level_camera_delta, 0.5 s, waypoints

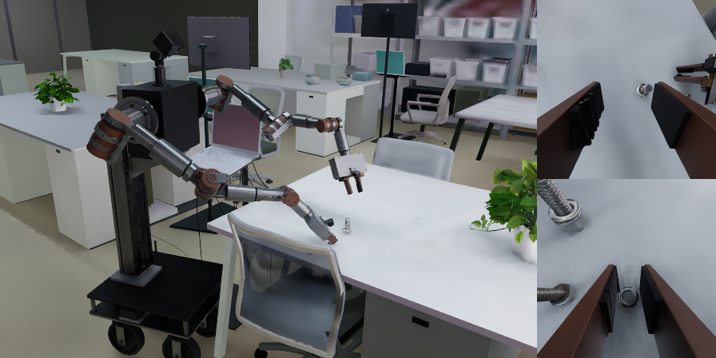R 250 853 1657, 68 73 13, 19 0 -98, 20. L 352 702 1792, 24 87 -44, -88 0 -48, 44. Camera 875, 0 34 94, 100 0 0

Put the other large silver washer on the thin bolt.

R500419510500500499497 L500500500500500500499
